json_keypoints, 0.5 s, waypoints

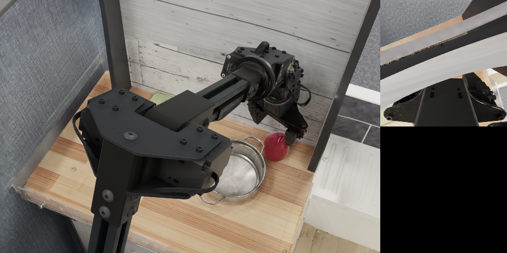R 407 -71 69, 20 -9 -98, -35 -94 1, 49. Camera -20 -119 625, 55 24 -80, 40 -92 0
{"arm": {"points": [383.7, -60.4, 186.4, 419.6, -38.3, 68.8, 395.3, -103.3, 69.6]}}

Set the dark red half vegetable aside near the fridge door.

{"arm": {"points": [383.1, -69.4, 182.3, 418.9, -45.8, 64.8, 395.4, -112.4, 65.5]}}
